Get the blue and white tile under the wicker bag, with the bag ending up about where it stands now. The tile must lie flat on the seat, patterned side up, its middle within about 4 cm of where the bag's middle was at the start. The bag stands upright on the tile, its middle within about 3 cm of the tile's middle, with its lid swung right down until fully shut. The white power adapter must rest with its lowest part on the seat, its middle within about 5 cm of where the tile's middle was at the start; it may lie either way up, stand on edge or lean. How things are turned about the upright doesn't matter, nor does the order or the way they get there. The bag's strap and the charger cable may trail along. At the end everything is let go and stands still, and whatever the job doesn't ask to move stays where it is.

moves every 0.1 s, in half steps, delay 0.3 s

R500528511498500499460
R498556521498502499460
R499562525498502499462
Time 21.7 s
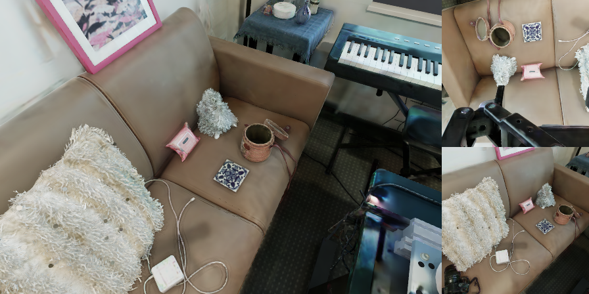C553 R539527340493597524433514427087e636467248

R498576532496502500472
R501582537496504500481
R500588539496504500490
R501564530
R499566530
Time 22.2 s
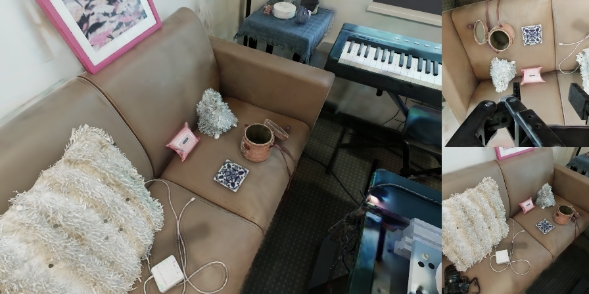C553 R538538343495597522433513427049e634467250

R498568532497502501500
R499580534
R502562529
R501566530497500501500
R499570534496500500500
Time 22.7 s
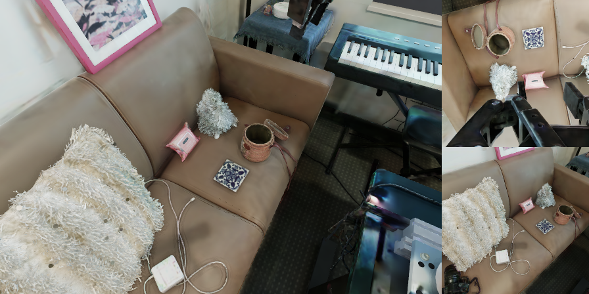C553 R538552348496598520431512428048e629466255

R499580536
R499562530
R498568532495500502500
R496572531
R497580535495502502500
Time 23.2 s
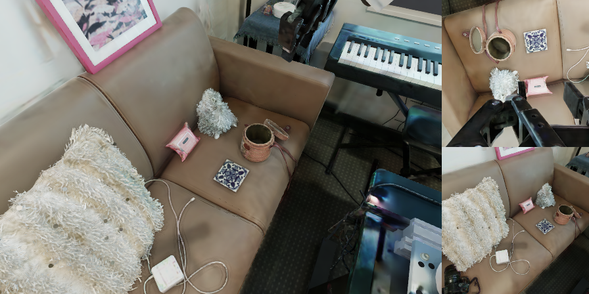C553 R538565353497598519430511429048e622466261

R500562528
R499566530
R496570533495500502500
R496580537
R498562532
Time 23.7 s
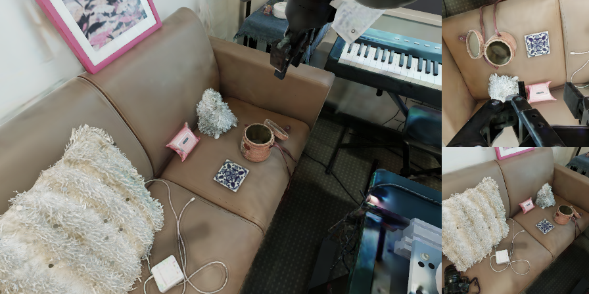C553 R538578358498599516429510430048e615467267

R497566535496502500500
R494570538
R491578544495502502500
R491560539
R492566542
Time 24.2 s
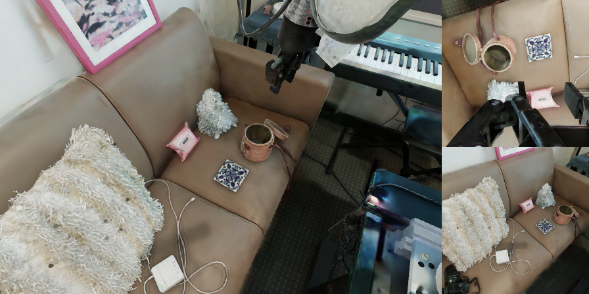C553 R538593362498599513428508431048e607470275

R491568544497500501500
R491578546496502500500
R493560540
R491566544
R489570545497500501500
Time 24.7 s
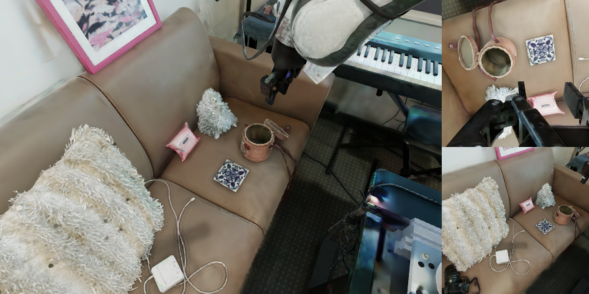C553 R538606367498599510427506432048e599474283

R488580547
R489562539
R488568541497500501500
R486574542495502502500
R484582545
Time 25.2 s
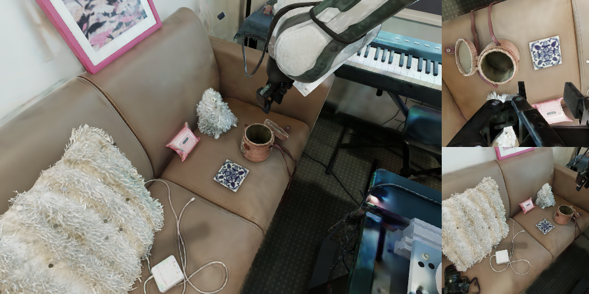C553 R539619372499600509427506432048e592481292

R485564537
R487570540497500503500
R484574541495500502500
R484582545
R485564539
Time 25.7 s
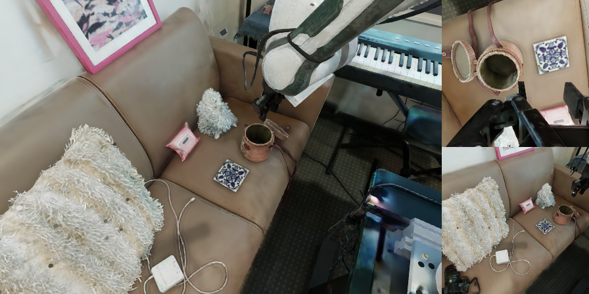C553 R539631376500600507426505433048e587488299

R487572540497502503500
R484576541
R482584545497502503500
R485566539
R485570539497500503500
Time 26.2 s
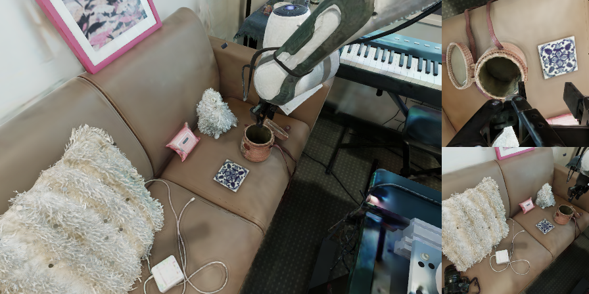C553 R538644381501600504425503434048e582498307

R485568539
R483566538496500505500
R485562537
R486548531
R487540527497502503500
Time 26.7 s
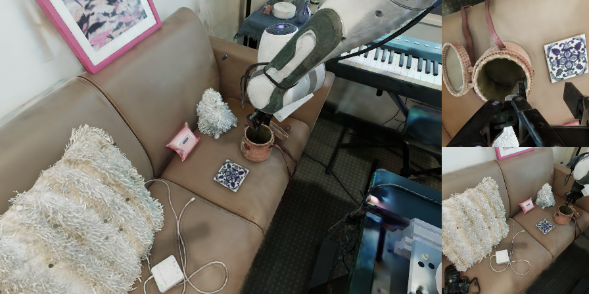C553 R538657386502600502424503435048e579508314

R487532523
R486526518
R487522516
R490520515
R490520513
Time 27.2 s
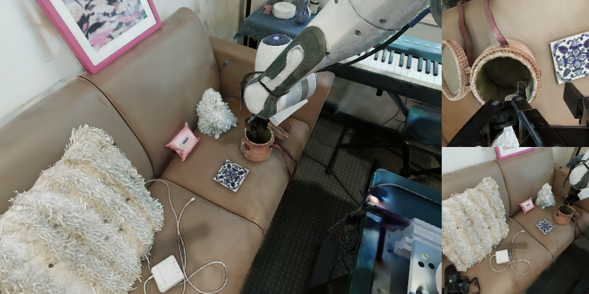C553 R538664389501600502424502435048e578516318

R492520514
R493518512495500502500
R492512510495500502500
R493506508495500502500
R494502504
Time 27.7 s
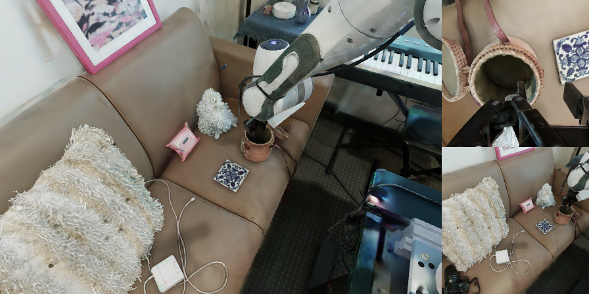C553 R537668391502600502424503436048e578519319

R493500502
R493498502
R495498502
hold
hold
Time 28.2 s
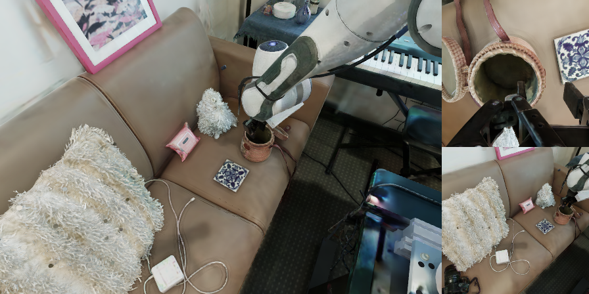C553 R537669391501600501423501436048e578521320

hold
hold
hold
hold
hold
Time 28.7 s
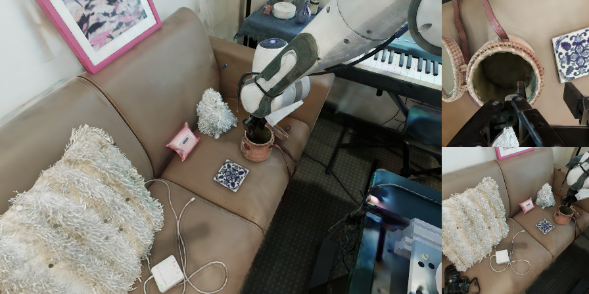C553 R536669392500600500424500436048e578522320

hold
R491528505
R481556510500502500500
R481554510
R479572511
R480574514502504501500
R482562514
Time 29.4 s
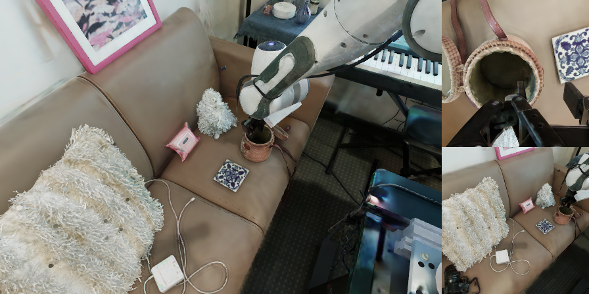C553 R535673392500600499424500435048e578525321

R484558513
R487552512503506499500
R489546511503506499500
R490536509503506499500
R493532508
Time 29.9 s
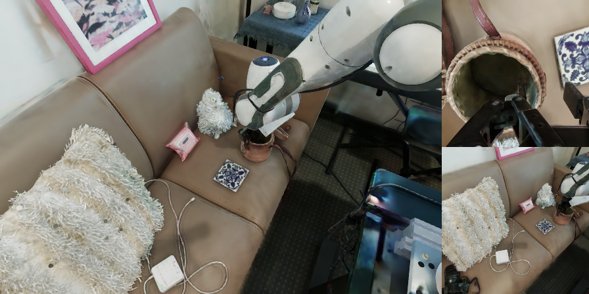C553 R533684393500600499424499435048e576536323

R493526506
R494524504
R494522504
R497522503
R497524503
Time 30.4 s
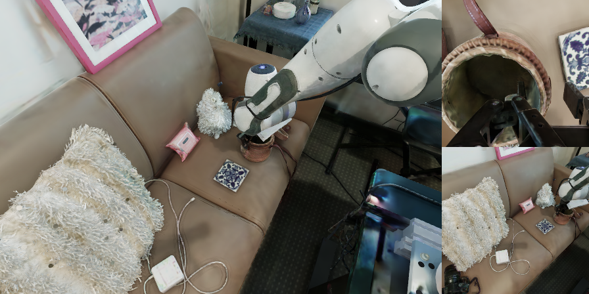C553 R532690393500600499424499436048e576542323

R497518503
R497512503
R496508505
R496504505
R497502503
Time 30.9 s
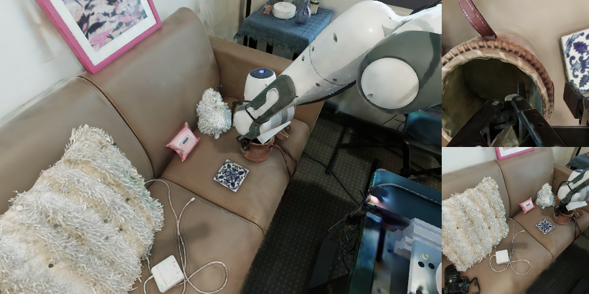C553 R532693393500600499424499436048e576545323

hold
hold
hold
hold
hold
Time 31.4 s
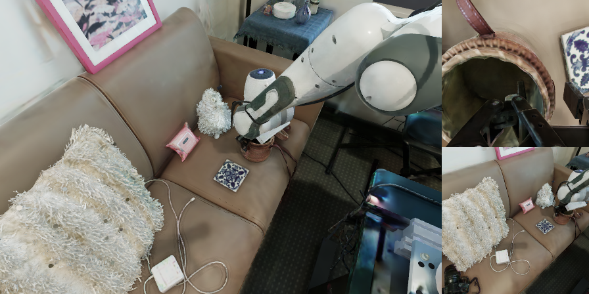C553 R532693394500600499422499437048e576546323

hold
R503500503
R503500503
R503500503
R503500503503498499460
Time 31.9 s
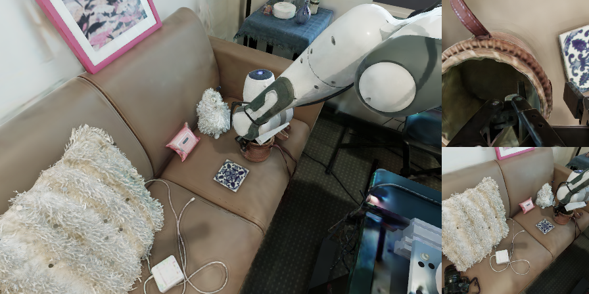C553 R531693393500600499422499438048e575546323

R503500503502498501460
R501500503502498501460
R501500503502500501464
R502500501500500500473
R503500499500500500482
R501500496500500500486
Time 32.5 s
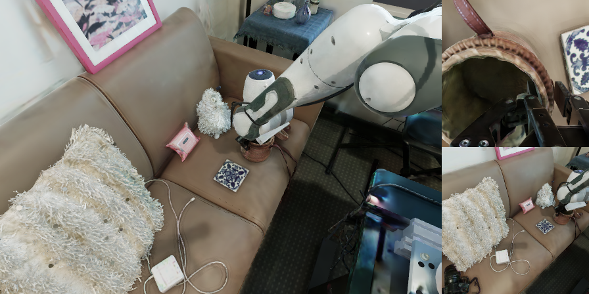C553 R532693394500600500422500437018e575546323

R501500496500500500486
R501500496500500500486
hold
hold
hold
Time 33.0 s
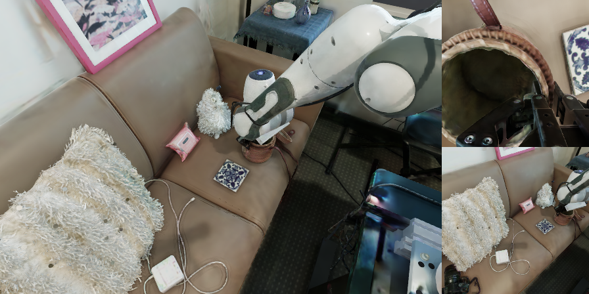C553 R532694394500600500422500437014e576546323

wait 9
R501488496495500502490
R501476496493500506490
R500464496490500509490
R500452496489500513490
R499440497486498514490
R497432497485498516490
R495440496487498512490
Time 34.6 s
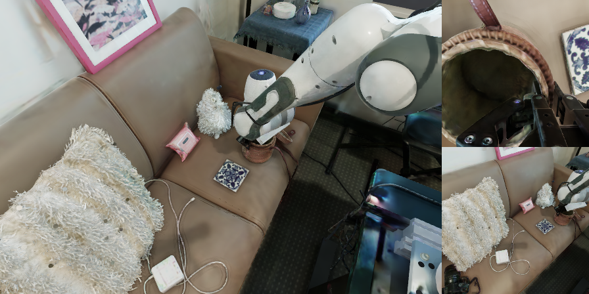C553 R532693394498600499422498438014e577545324

R495452491487498510490
R494464489491496507490
R492472488491496505490
R492474488491496505490
R492474493491498505490
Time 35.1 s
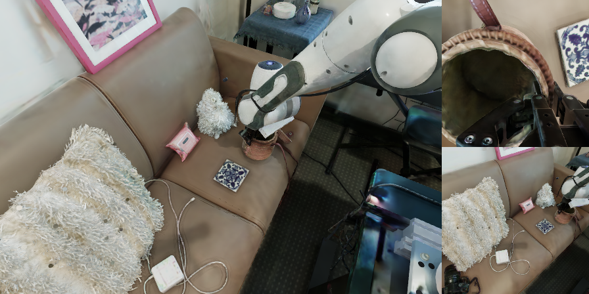C553 R533688395494600497422493438014e581541326

R495474496494498504490
R498478499
R501488498
R501498498
R501504496
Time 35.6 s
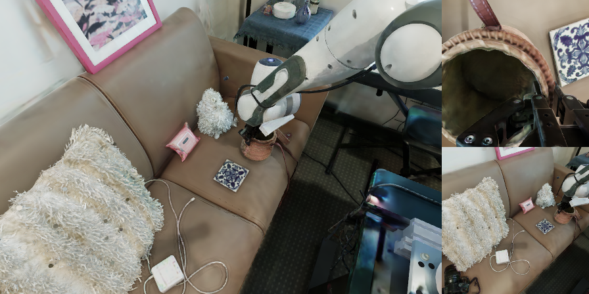C553 R531685394492599494423490437014e581539327

R501508498
R500506500
R499504504
R498504506
R498504506
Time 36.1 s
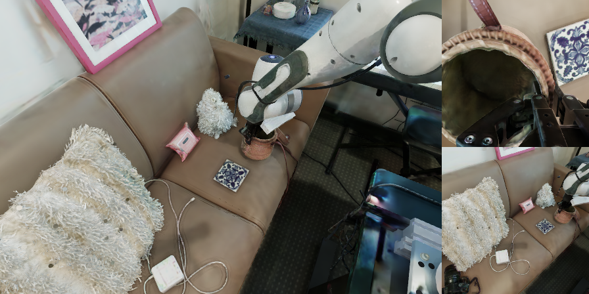C553 R532684393492599492423489437014e581537327

R498504506
R498504506
R498504506
R498504506
R498504506
R498504506
R498504506
R498504506
R498504506
R485504490
R470504473503500499490
R457504455503502497490
R449502444
R449500437502502494490
R455498435503502493490
R464500439506502491490
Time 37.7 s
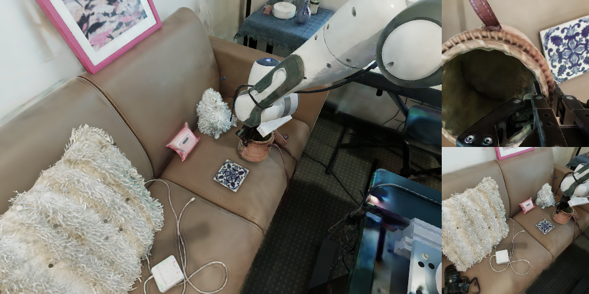C553 R526685389491599494423489437014e579538325

R468502440508502490490
R473506444511504489490
R474510445512504485490
R476514447515502484490
R477518450515502482490
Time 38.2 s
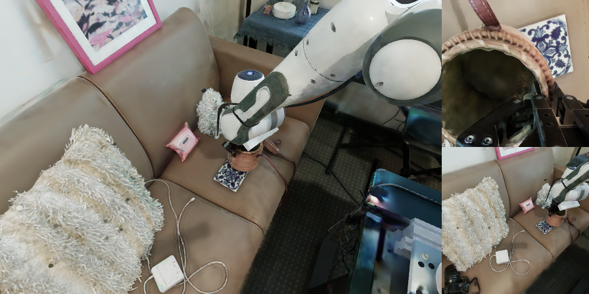C553 R515687379494600497423493436014e570538318

R479520455517502485490
R483522461516502487490
R486522469513502488490
R491520475510502491490
R497512490507502494490
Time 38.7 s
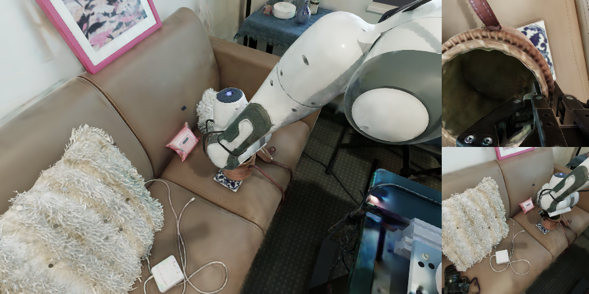C553 R507691368502600505423504437014e561540309

R498512495507500494490
R499510497506500496490
R497512497506500496490
R499510497504500495490
R497510497504502495490
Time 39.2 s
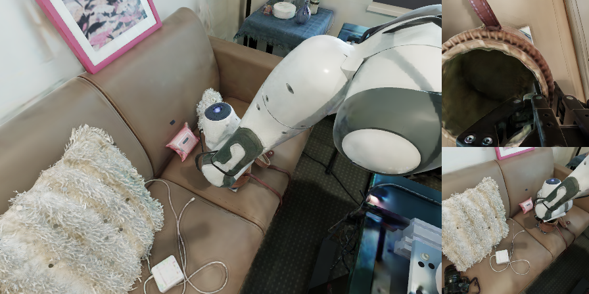C553 R504694363505600508423509437014e556543303

R497508497504502495490
R498510495504502495490
R497510492505500493490
R499510491504500495490
R500510494
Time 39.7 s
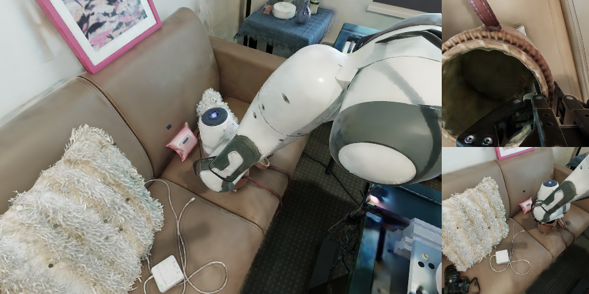C553 R502695362505599509422510438014e555545301

R503508497
R505506498
R506506500
R506506500
R506506500
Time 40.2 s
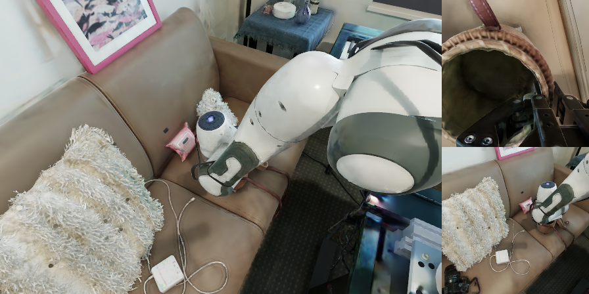C553 R501696361506599511423511437014e554546300

R506504500
R506504500
R506504500
R506504500
R506504500499500497522
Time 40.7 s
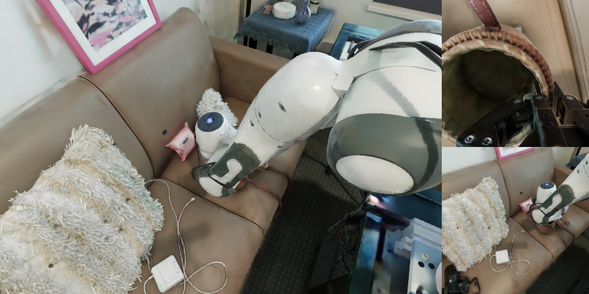C553 R501696361506599511423512438014e554546300

R509504499499500497522
R507502498499500497522
R507502498499500497520
R500496500500500500511
R492492499
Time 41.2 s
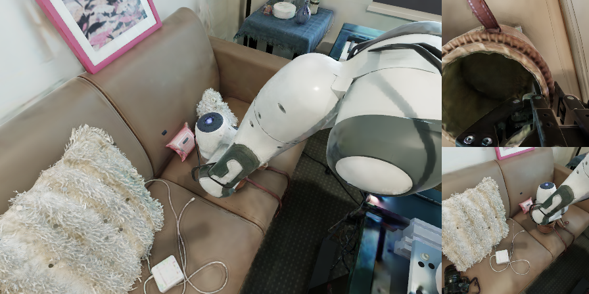C553 R502697361507599511423513438024e554546300

R492490499
R493492497
R497494497
R498494495
R500494496
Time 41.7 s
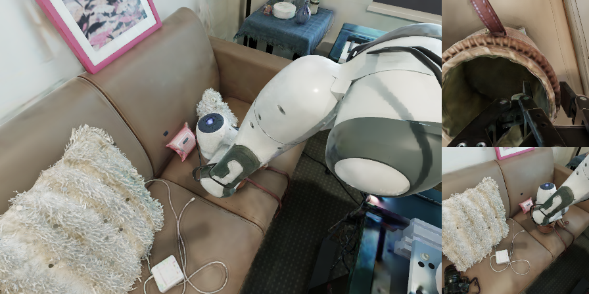C553 R502697362507599512423513438036e554547300

R501494496
R501496496
R503496497
R503496497
R503498497
R504498495
R504500495
R503500497
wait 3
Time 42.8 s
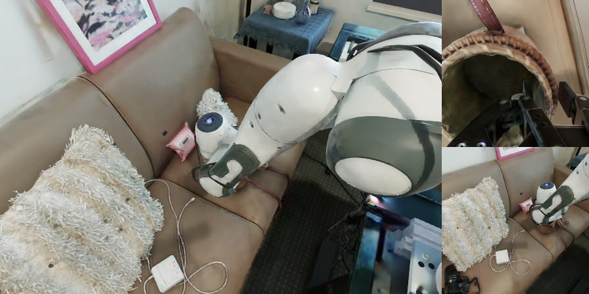C553 R502697361508599511423513438036e554546300

hold
R497470497496492500500
R494442493491484501500
R505414493487476501500
R517398496482472502500
R529416503484466507500
R536442506486460514500
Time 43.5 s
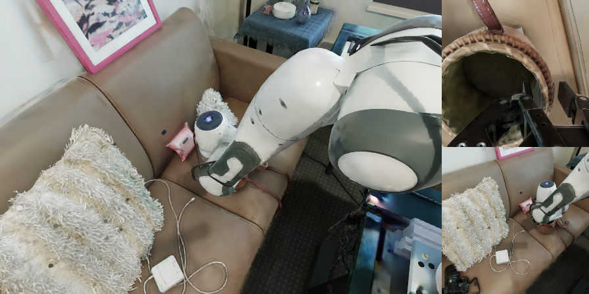C553 R501692360507599510425512434036e555542301

R548470508488454521500
R555488513492452527500
R561496520493452529500
R563496525495452530500
R562492529495450530500
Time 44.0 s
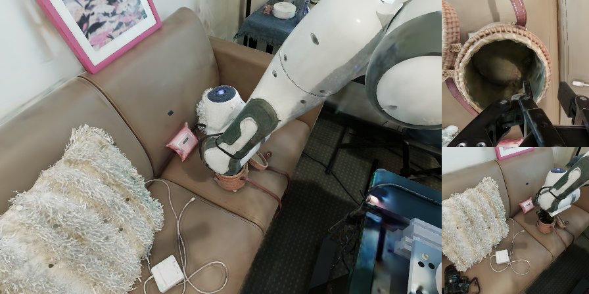C553 R506681361498600501442500419036e565529310

R559488532496450531500
R558488533496452531500
R558488533498452532500
R558492533498454532500
R557496531496454531500
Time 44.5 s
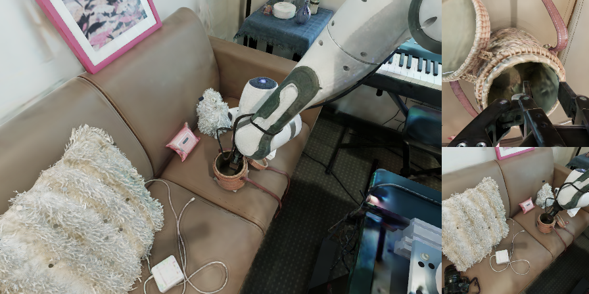C553 R518680364483598491470486406036e584526325

R551504529495454530500
R545510528494454532500
R538516528494454532500
R533522530494454532500
R534530539495458535500
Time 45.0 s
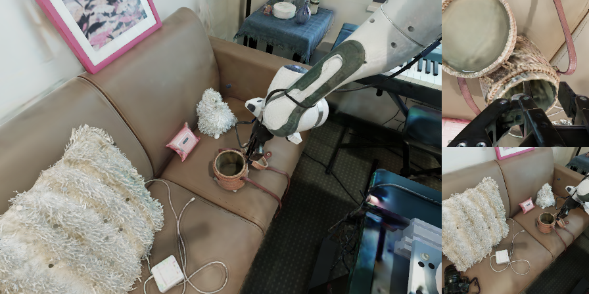C553 R530676368470594481502480402036e607528335

R538536545498460538500
R546550552500466543500
R553560555503468548500
R553572557502472550500
R545578554503476548500
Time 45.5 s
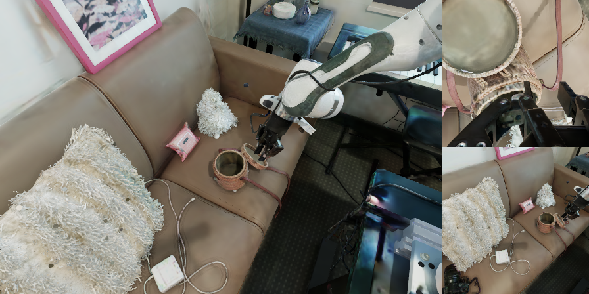C553 R539676370462586467534480408036e626537338

R529572548502484539500
R518568541503486536500
R510562536503488531500e493596491
R508558533504488527500e481582493
R508552533503490525500
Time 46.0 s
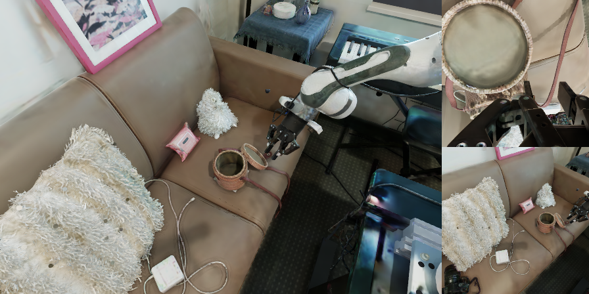C553 R549683375448575459553490416036e639552337

R510546530502494518500
R509544527502496516500
R508542524502498516500
R506542524502498518500e463546496
R508542523500498517500e458546497
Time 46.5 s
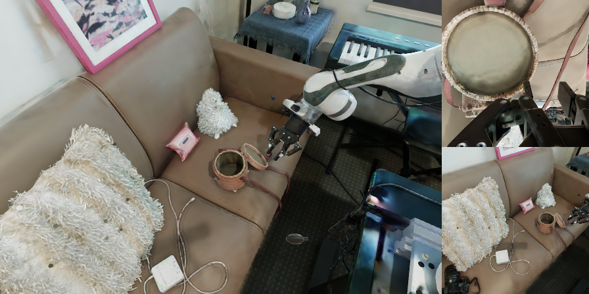C553 R552688378444569455561498421036e639561336

R509542521501498513500
R509540521503498508500
R506536517
R508534514
R508534512
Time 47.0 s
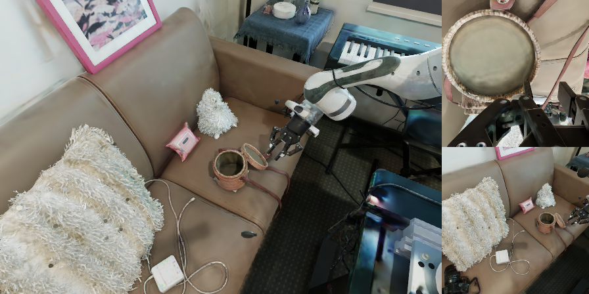C553 R552689379440565453563502423036e637564336

R508532512
R508530512
R508520514
R505510515
R504500512
